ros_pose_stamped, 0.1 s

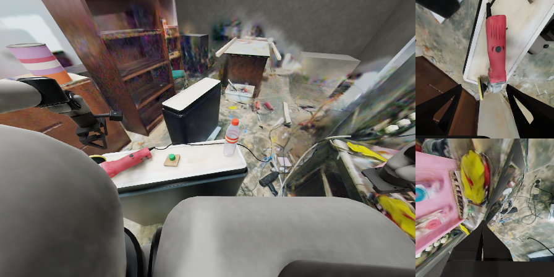R 217 -525 821, 1 -54 -84, 6 84 -54, 0. L 401 493 843, 0 0 -100, -86 -51 0, 87. Base. Camera 63 61 1202, 70 -1 -71, 0 -100 1
right_pose: {position: {x: 0.2175, y: -0.5251, z: 0.8206}, orientation: {x: 0.027, y: 0.960, z: -0.279, w: 0.011}}
right_gripper: {position: 0.0000}
left_pose: {position: {x: 0.4013, y: 0.4929, z: 0.8432}, orientation: {x: 0.867, y: -0.497, z: -0.001, w: 0.001}}
left_gripper: {position: 0.0870}
base: {forward: 0.0000, left: 0.0000, turn_left: 0.000}

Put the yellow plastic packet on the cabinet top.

right_pose: {position: {x: 0.1868, y: -0.5663, z: 0.8177}, orientation: {x: 0.024, y: 0.956, z: -0.293, w: -0.004}}
left_pose: {position: {x: 0.4012, y: 0.4929, z: 0.8431}, orientation: {x: 0.867, y: -0.498, z: -0.001, w: 0.002}}
left_gripper: {position: 0.0875}
base: {forward: 0.0001, left: -0.0003, turn_left: 0.000}
